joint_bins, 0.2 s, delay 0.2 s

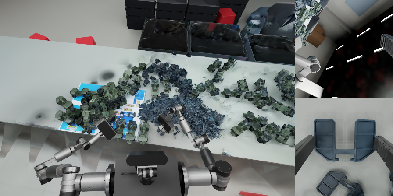R joints 150 -88 -122 -46 44 104 -98, 428 -148 39, -15 21 -97, 84 55 -1, 63. L joints -97 -38 145 -111 127 22 65, 461 183 274, 69 -72 3, 46 48 75, 88. Camera -105 9 1384, 55 -3 -83, -4 -100 1

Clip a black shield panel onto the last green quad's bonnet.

125 117 141 106 105 131 213 63 128 128 128 128 128 128 128 244
